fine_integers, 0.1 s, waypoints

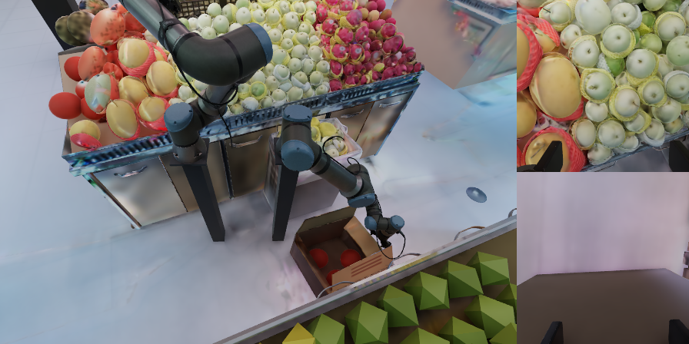R -178 -854 340, 2 -3 -100, -89 -45 0, 87. L 367 296 1469, 47 1 -88, 1 -100 0, 88. Camera -745 -70 1891, 59 -1 -80, -1 -100 0
-17813,-85411,34027,26624,-16421,435,8716,36738,29586,146854,-30422,-211,-7636,8755

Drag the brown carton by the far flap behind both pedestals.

-17932,-85488,34071,26603,-16443,473,8697,36739,29586,146854,-30422,-210,-7636,8760
